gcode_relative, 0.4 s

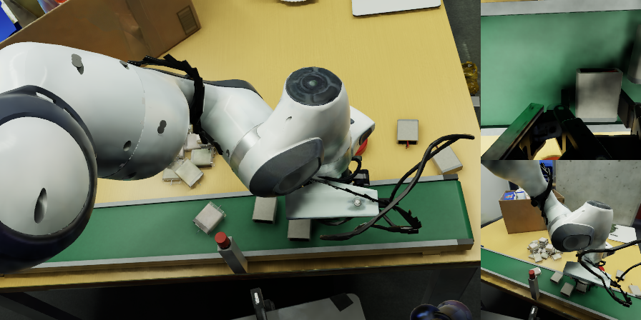R 505 -233 50, 1 0 -100, 11 99 0, 50. Camera 109 -225 871, 53 16 -84, -6 -97 -22

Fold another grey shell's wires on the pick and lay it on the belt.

G91 G1 X5.3 Y-16.1 Z30.4 A-0.2 B0.2 C-5.4 S68.0
